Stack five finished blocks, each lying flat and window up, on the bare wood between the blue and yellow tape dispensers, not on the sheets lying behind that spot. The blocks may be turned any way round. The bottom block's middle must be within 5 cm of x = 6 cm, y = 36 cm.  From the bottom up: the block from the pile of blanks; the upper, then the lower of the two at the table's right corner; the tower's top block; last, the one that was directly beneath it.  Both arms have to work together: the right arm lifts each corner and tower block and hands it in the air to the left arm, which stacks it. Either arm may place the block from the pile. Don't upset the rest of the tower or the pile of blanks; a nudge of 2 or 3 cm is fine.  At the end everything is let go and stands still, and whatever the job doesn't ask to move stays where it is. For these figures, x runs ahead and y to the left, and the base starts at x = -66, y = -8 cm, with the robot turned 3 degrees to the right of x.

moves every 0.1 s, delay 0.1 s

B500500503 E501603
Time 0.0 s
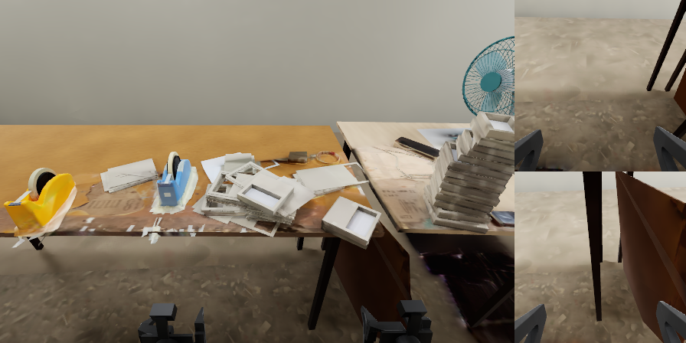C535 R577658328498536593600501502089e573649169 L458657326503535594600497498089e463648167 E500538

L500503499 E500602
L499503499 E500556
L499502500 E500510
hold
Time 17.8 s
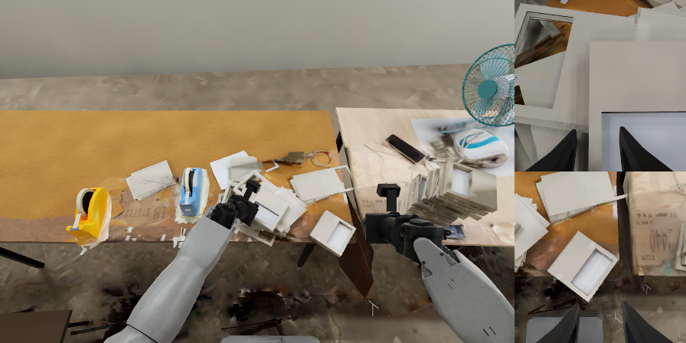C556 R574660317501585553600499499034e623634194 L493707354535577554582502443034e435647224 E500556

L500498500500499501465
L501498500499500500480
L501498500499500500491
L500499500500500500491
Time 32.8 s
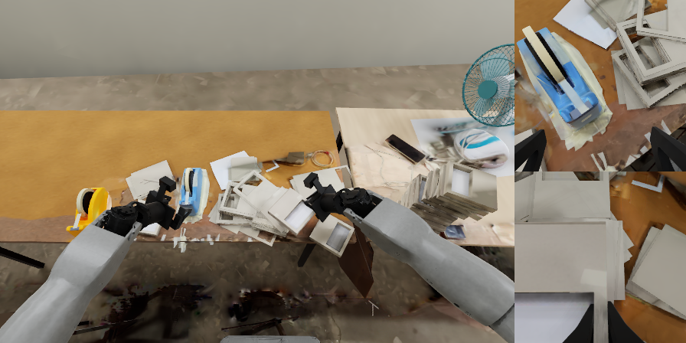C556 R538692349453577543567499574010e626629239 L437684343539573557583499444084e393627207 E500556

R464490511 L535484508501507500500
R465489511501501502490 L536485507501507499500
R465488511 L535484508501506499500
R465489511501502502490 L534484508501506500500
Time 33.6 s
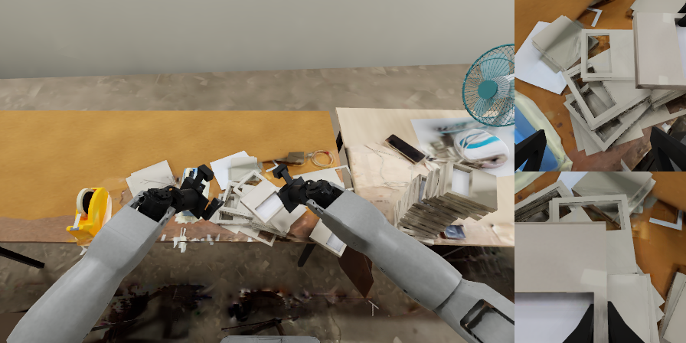C556 R514690356456577546572499570010e606637247 L467675348550571550571500429084e398630220 E500556

R480490507e492496512 L517495507500503500500e503499515
R484490509501501501490 L516499509e504499516
R486489512502502501490 L517498510500502500500
R482489507 L513496510
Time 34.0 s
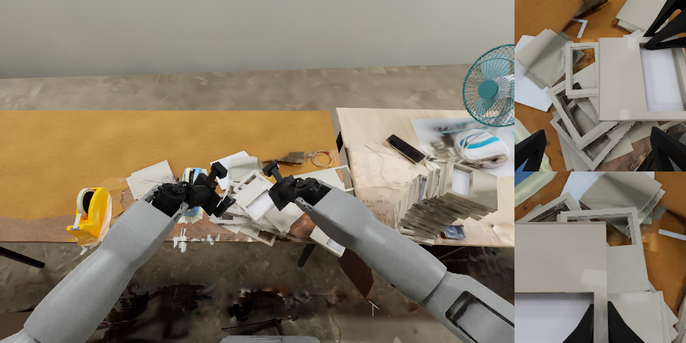C556 R509691358457577547572498569010e602637250 L475675349552571547568499426084e400631225 E500556

R482489505 L509498508
R486490505501501502490e496495510 L507501506
R489491505e499494511 L506503504
R490490506 L506502505
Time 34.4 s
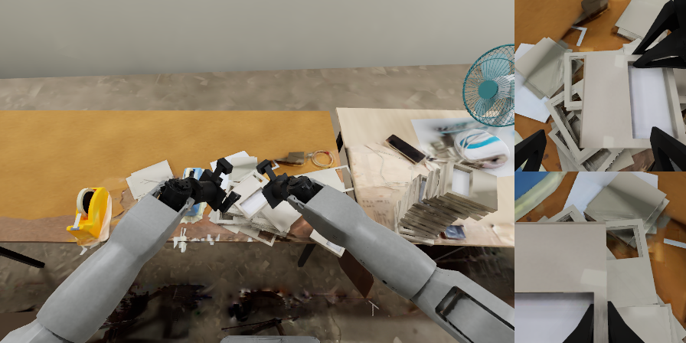C556 R504690358457577547573500568010e599637252 L477675352553570548568499426084e402632228 E500556

R492489508 L505500506501501500500
R491490507 L506500506e500496508
R490490505 L504500504e499496507
R492491503 L502498503
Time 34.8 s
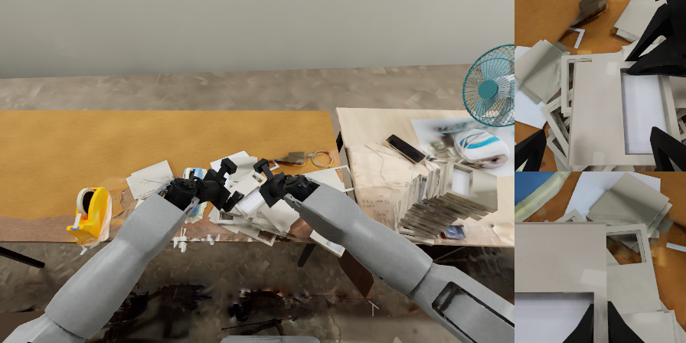C556 R502690360457577547573499568010e598637254 L480677353553570547567499426084e403633229 E500556

R494491503e501495506 L498497502
R496492503e502495505 L498497502
R497491504 L498497502
R499491504 L498497501
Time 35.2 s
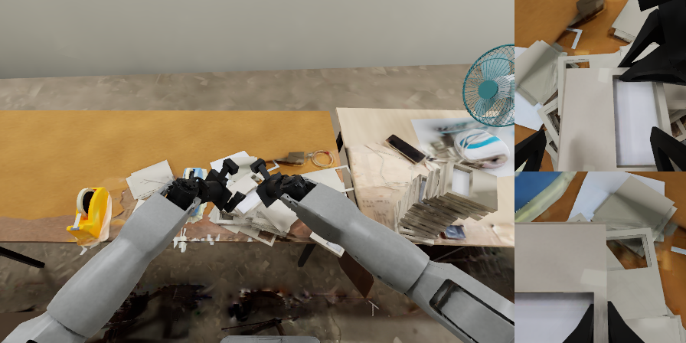C556 R500690360456577547573499569010e597636255 L481677353553570547567499425084e403632230 E500556

R500491504 L499497501
R499493502 L499497501
R499495501 L500498500
R499496501
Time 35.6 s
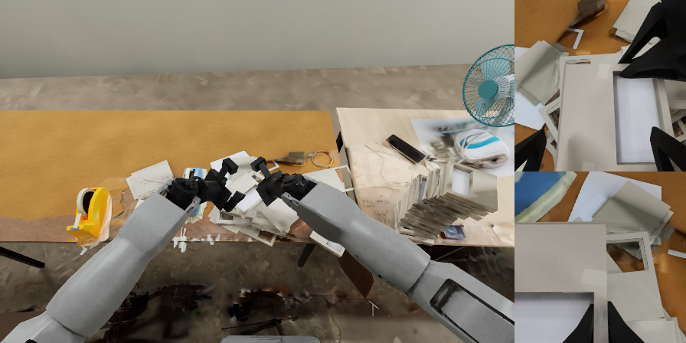C556 R500688360456576548573499568010e597636256 L480677354553570547567500425084e403632230 E500556

R500497500
R500497500
hold
hold
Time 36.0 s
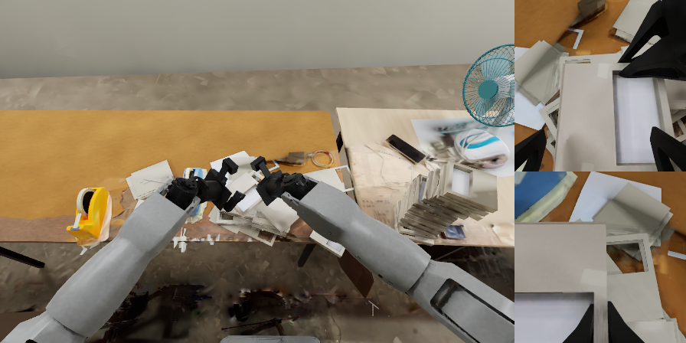C556 R500688361456576548573500569010e598636256 L480677354553570547567500425084e404632231 E500556

hold
L501504505
L502509510
L503511513
L507511511
L507508508499500500500
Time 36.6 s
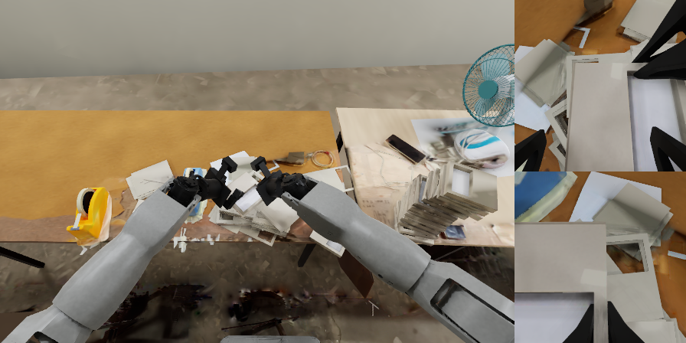C556 R500688361456576548573500569010e598636256 L479680358552570548567500426084e405633233 E500556

L506506506
L506505506
L505506504
L505505503
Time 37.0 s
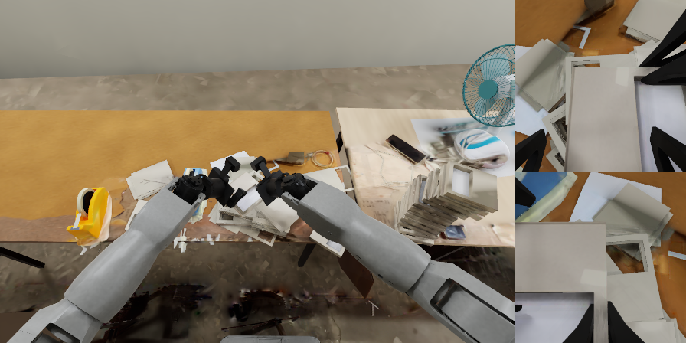C556 R500688361456576548573500569010e598636256 L481684360552571548568500426084e408634235 E500556

L505503502
L505503503
L505504503
L505503502
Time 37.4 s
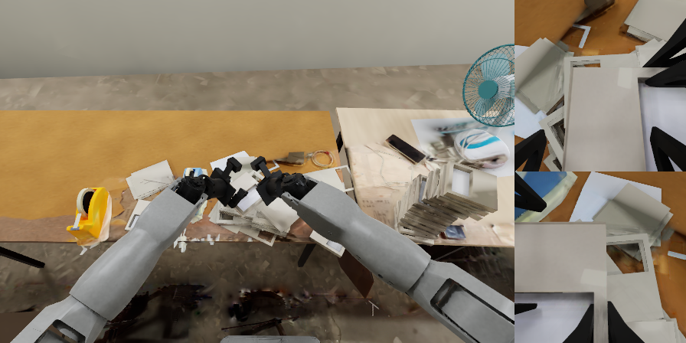C556 R500688361456576548573500569010e598636256 L482686361552571548568500426084e410635236 E500556

L504500501500500500460
L503499500500500500460
L503499500500500500460
L500499501501500500460
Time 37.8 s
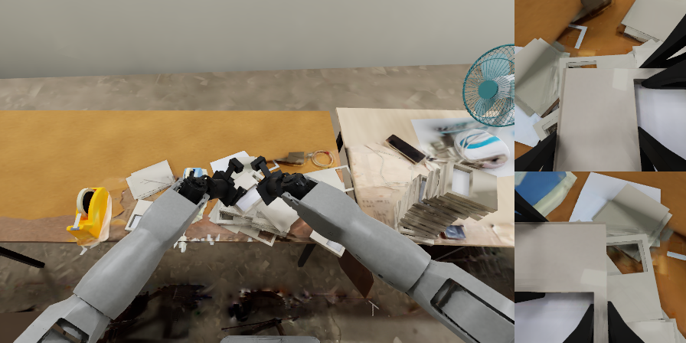C556 R500688361456576548573499568010e598636256 L483687361553571547567499426059e410635237 E500556

L500499501500500500460e497496502
L500499501500500501460
L499498501
L499497501
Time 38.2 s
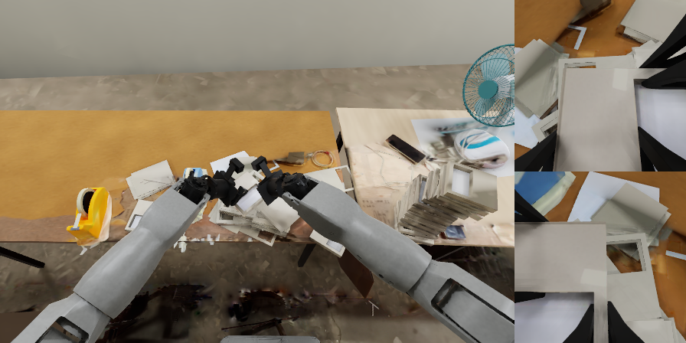C556 R500688361456576548573499568010e598636256 L484687361553570547567499426059e410635237 E500556

hold
hold
L499498500
L499499501
L499499501
L500498500
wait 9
R500499500500501500526
R500499500500501500526
R499498501500500500521 L501498499
R500497501 L503497498
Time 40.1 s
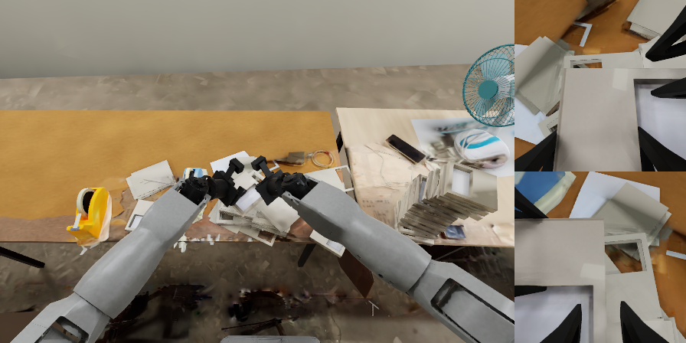C556 R500688361456576548573500568032e598636256 L482688362550572548568502427059e410634237 E500556

R500498501 L503497499
L502497499
L502497500
R502491499 L501497500
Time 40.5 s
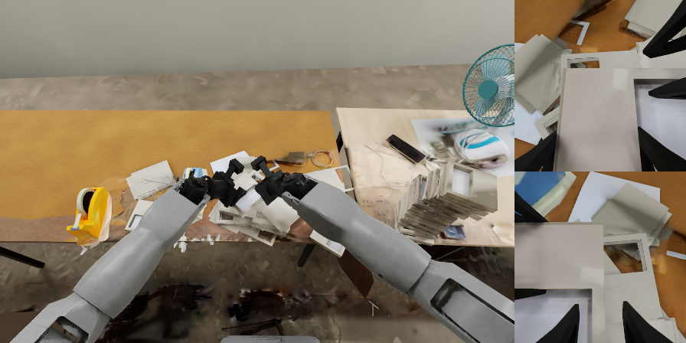C556 R500688361456576548573500568034e598636256 L483688361551572547568500426059e410634237 E500556

R503485497 L501497500
R509477494 L501498500
R518475492 L501498500
R529488489e534487496 L491498499500498499490
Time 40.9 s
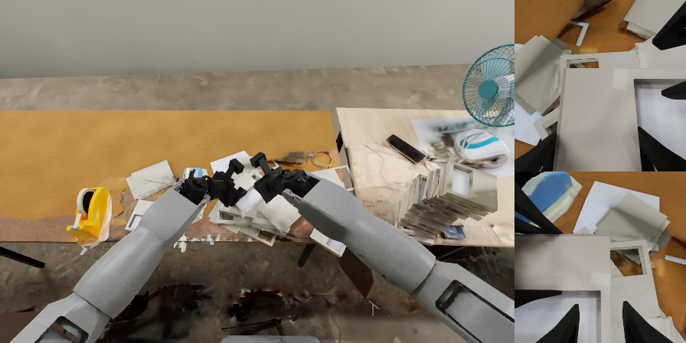C556 R501679359454575548573500569034e602635255 L483688361552571547567500426059e409634237 E500556

R534500489500499499500e539484495 L483498497500496500490
R539508489500498498500 L472499495500494500490
R540506494 L465504490499493501490
R536506490500498499500 L463505489499493501490
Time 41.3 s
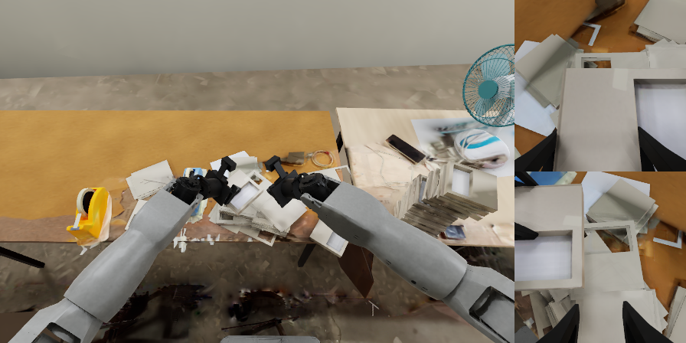C556 R513680355454575547572500570034e614631252 L474686361549570552573500431059e407634233 E500556

R534508487e533483491 L463504489499493501490
R536508488500498499500e533481492 L464502490500493501490
R537507490 L464502490500493501490
R537506492501499499500 L464502490499493500490
